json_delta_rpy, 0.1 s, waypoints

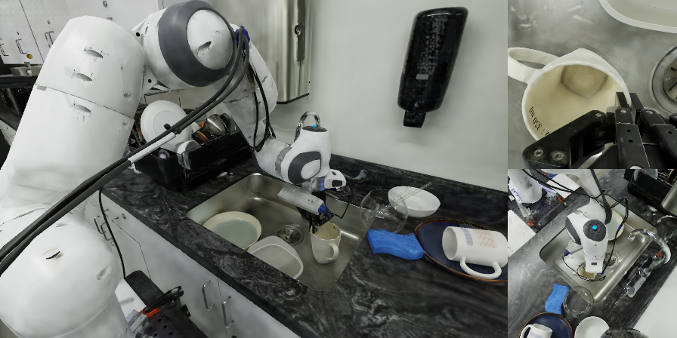R 612 -68 -52, 4 -4 -100, 10 99 -3, 6. Camera 4 -368 498, 66 60 -44, 66 -75 -5

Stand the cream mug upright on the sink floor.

{"arm": {"position": {"x": -0.2, "y": 1.5, "z": -1.9}, "rotation": {"roll": 0.1, "pitch": -0.4, "yaw": 0.3}, "grip": 0.36}}
